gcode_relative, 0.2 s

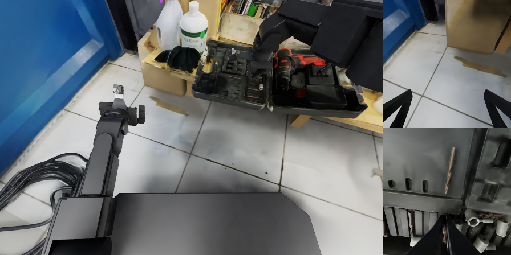R 693 -196 21, 0 3 -100, 100 -7 -1, 4. L 607 268 -38, 84 9 -53, 1 -99 -15, 99. Base. Camera 220 26 478, 50 0 -87, 0 -100 0

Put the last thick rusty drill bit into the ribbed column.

T1 G91 G1 X-3.4 Y-0.2 Z-0.9 A-0.8 B0.9 C0.2 S0.0
